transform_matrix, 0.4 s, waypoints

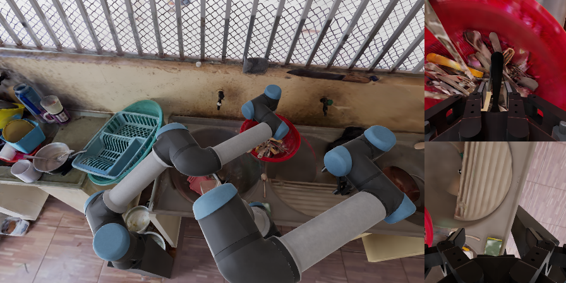R 267 -494 294, -2 3 -100, -97 -23 2, 85. L 643 -295 102, 0 -5 -100, 100 5 0, 26. Camera -118 -49 1072, 56 2 -83, 8 -100 2
right matrix: 0.228 -0.973 -0.024 0.267 -0.973 -0.229 0.033 -0.494 -0.038 0.016 -0.999 0.294; gripper: 0.085
left matrix: -0.051 0.999 0.004 0.643 0.998 0.051 -0.048 -0.295 -0.048 0.001 -0.999 0.102; gripper: 0.026

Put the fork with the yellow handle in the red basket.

right matrix: 0.228 -0.973 -0.024 0.267 -0.973 -0.229 0.034 -0.494 -0.039 0.016 -0.999 0.294
left matrix: 0.345 0.939 0.018 0.620 0.910 -0.329 -0.253 -0.229 -0.232 0.103 -0.967 0.174
